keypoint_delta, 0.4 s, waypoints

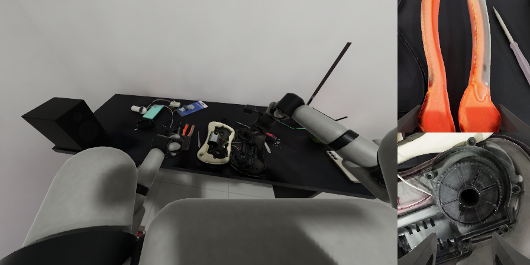R 268 472 467, -28 94 20, 61 1 79, 41. L -84 546 478, 22 69 69, 95 0 -30, 55. Base. Camera 591, 0 71 70, 100 0 0

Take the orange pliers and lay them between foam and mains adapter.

R500500500497500496503500504 L503513498462502512540502488 B500500500
